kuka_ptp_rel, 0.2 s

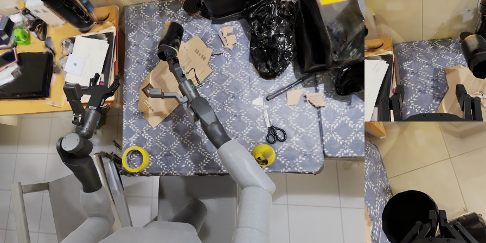R joints 49 10 -67 -50 -23 1 -25, 688 36 172, 87 48 14, 2 -31 95, 5. L joints -10 9 -3 -117 -8 51 -10, 569 231 244, 95 -15 -26, -15 -99 1, 72. Camera 288 -198 956, 16 20 -97, 3 -98 -20

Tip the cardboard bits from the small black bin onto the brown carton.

R: PTP_REL {A1 -2.50, A2 4.85, A3 3.05, A4 -11.21, A5 4.70, A6 6.86, A7 6.02}
R: GRIP(0.0)
